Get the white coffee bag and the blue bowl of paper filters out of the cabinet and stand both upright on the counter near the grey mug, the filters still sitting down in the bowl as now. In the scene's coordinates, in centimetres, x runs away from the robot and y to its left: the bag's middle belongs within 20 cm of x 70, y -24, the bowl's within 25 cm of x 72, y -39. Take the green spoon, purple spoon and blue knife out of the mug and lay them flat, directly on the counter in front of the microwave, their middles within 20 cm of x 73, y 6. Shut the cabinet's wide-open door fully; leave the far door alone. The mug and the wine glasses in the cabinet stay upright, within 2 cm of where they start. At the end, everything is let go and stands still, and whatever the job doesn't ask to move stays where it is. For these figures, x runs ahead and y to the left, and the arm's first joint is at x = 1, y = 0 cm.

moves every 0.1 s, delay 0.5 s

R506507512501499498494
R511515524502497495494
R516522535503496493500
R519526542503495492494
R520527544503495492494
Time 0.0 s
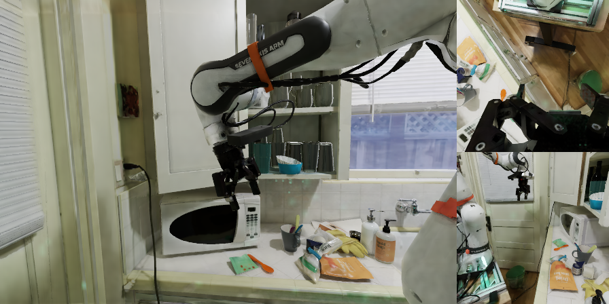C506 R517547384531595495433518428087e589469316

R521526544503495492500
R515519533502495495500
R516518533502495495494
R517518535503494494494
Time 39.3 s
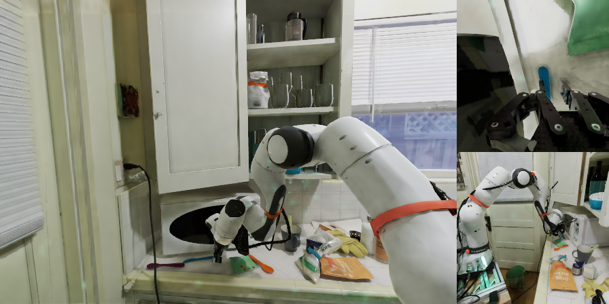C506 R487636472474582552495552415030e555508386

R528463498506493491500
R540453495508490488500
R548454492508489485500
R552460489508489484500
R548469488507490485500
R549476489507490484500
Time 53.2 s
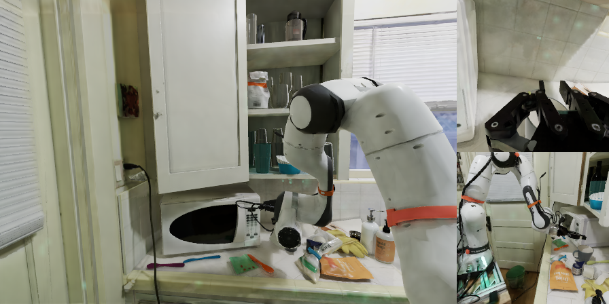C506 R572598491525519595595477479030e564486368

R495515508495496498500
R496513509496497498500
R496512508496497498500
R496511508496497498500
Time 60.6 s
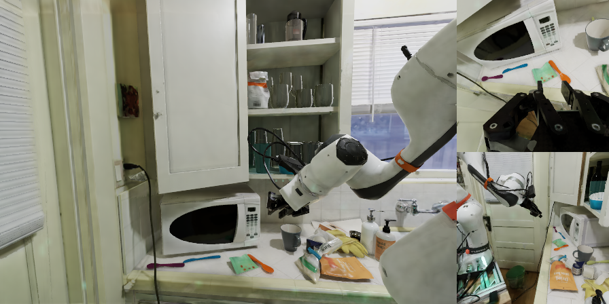C506 R541568421468566568593536508035e601473301

R498503500
R498501500
hold
hold
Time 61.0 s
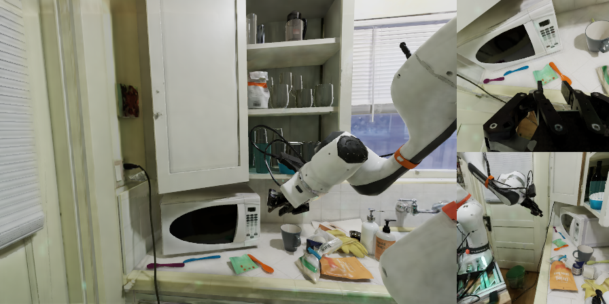C506 R542567422468566568592538507035e601473301

hold
hold
Re496500497
R499500500499503501500e495500498
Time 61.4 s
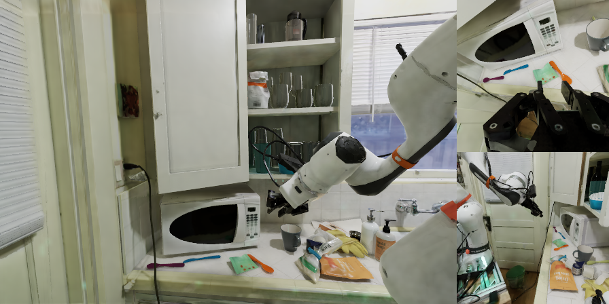C506 R541567422468566567592538507035e601472303

R498501501498505504500e492499499
R498503502496508506500e490498501
R499505503494511509500e488498504
R498508505492514511500e485497506
R498510507490517513500e482496509
R498512508488520515500e479495510
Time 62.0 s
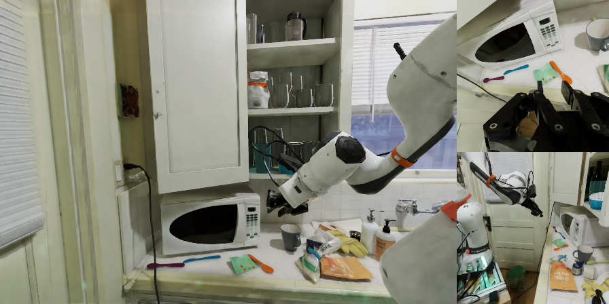C506 R541567422468566567592538507035e600472303

R497514509487524518500e477495512
R496516509485526520500e477495514
R495517509484529522500e477496516
R495517511483531524500e477496519
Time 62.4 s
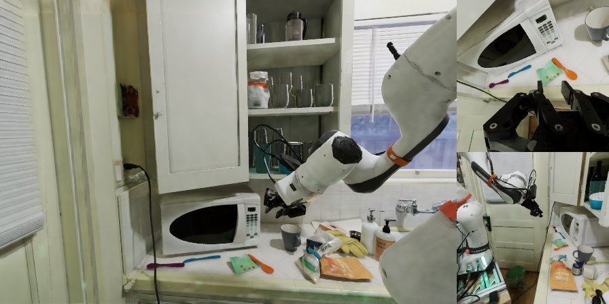C506 R539568422468567567588548495035e599472304

R496519512483533526500e479496522
R495520514482536528500e482496525
R494521515481538530500e482497527
R493522517480541530500e480498528
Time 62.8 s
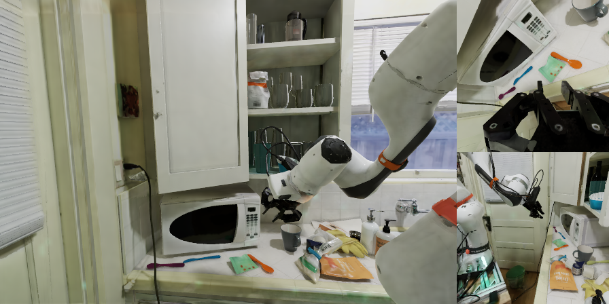C506 R537571424470570565573561469035e594471308

R494524518480543531500e480498529
R495524518479545532500e481499529
R495524519479546534500e485500530
R496524520479548535500e487501531
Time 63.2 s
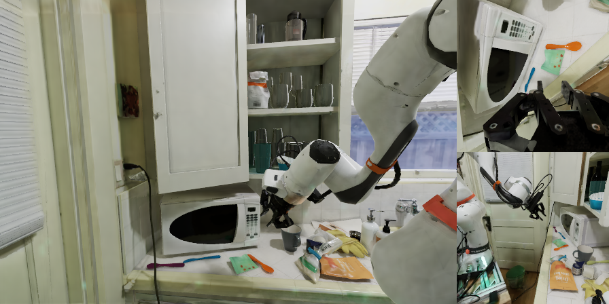C506 R535576427472573562539568438035e588469313

R497524521479549536500e489502531
R497524522478550536500e490503531
R498523522478552537500e492503530
R498523522478553537500e495504528
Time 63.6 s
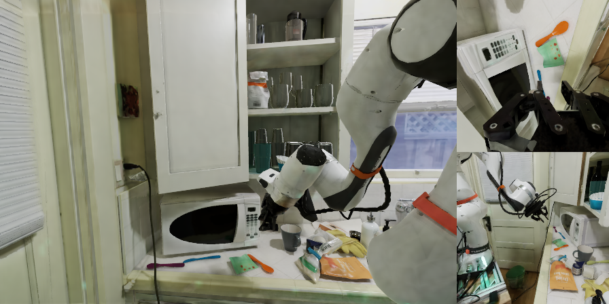C506 R532582431473576559486557419035e584469322

R501523521478555538500e498504526
R506525517477557538500e501505525
R510527513477556537500e503505525
R513525512477555535500e505505524
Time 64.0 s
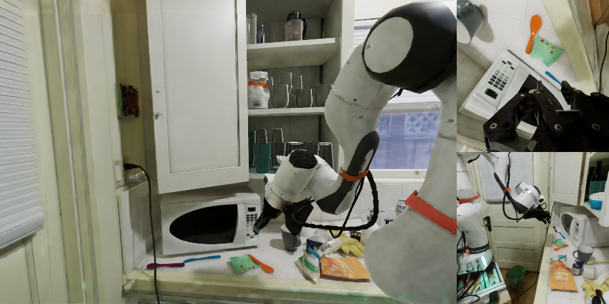C506 R530588436473579555432525431035e582469332

R515524511477554534500e508506523
R515522510477554534500e511506523
R516520510477554534500e514506522
R516519510477553533500e517507522
